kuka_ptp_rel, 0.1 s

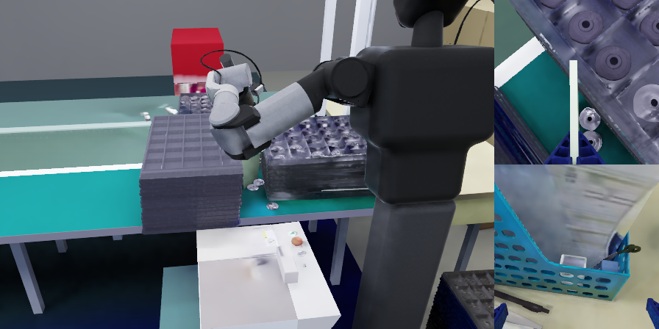R joints 1 -49 -14 -126 -50 61 -86, 444 -334 235, 79 19 -58, 26 -97 4, 103. L joints 8 63 25 -114 84 72 122, 368 367 226, 51 -36 -78, -64 -76 -6, 5. Camera -939 559 813, 87 -11 -48, -13 -99 0

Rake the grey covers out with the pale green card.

L: PTP_REL {A1 3.64, A2 -1.50, A3 2.94, A4 -2.52, A5 0.56, A6 0.54, A7 0.65}
L: GRIP(0.0)
